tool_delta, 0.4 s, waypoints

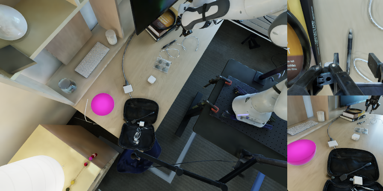R 258 855 651, -17 98 6, 56 15 -82, 48. Camera 967, 1 97 23, 100 -1 0

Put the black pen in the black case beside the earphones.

R505504602495500502478
